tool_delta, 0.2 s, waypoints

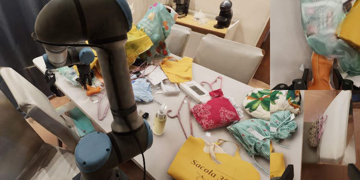R 592 288 101, 32 88 35, 72 2 -70, 88. L -291 673 845, 0 100 1, 49 0 87, 42. Camera 707, 0 64 77, 100 -1 0

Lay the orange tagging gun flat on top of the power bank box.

L500500504500500499501
